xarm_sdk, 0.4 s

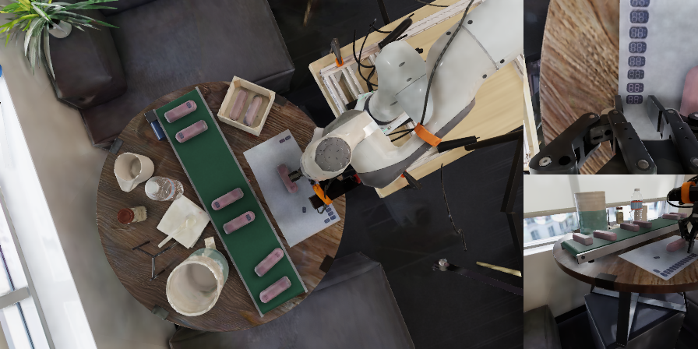R 348 79 13, 0 0 -100, 100 4 0, 29. Camera 510 96 963, -3 -7 -100, -89 45 0
arm.set_servo_cartesian([347.9, 78.8, 13.4, 180.0, 0.1, 92.3])
arm.set_gripper_position(289)

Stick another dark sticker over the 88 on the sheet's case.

arm.set_servo_cartesian([348.0, 78.7, 11.3, 180.0, 0.1, 92.3])
arm.set_gripper_position(3)
